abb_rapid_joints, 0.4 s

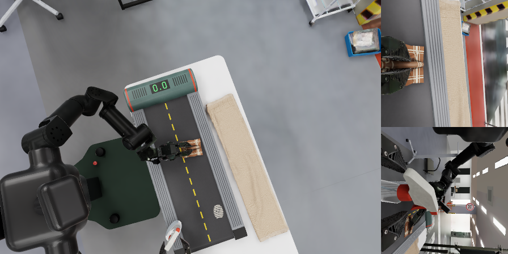R joints 95 -106 -43 -79 -97 -56 87, 336 -287 245, -2 100 -5, 100 2 0, 70. L joints -30 38 -59 -111 70 21 60, 516 82 80, 81 -6 -58, -7 -100 1, 12. Camera 490 21 1477, 4 12 -99, 97 -25 1
T_ROB_R: MoveAbsJ [94.7,-106.4,-42.9,-79.0,-97.2,-56.0,87.2], vmax, fine, tool0;
T_ROB_R: g_MoveTo 70.1;
T_ROB_L: MoveAbsJ [-30.0,38.4,-58.8,-111.4,70.3,20.8,60.0], vmax, fine, tool0;
T_ROB_L: g_MoveTo 11.7;

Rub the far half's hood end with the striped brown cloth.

T_ROB_R: g_MoveTo 70.5;
T_ROB_L: MoveAbsJ [-26.9,48.3,-55.4,-114.7,73.1,18.1,56.2], vmax, fine, tool0;
T_ROB_L: g_MoveTo 0.0;
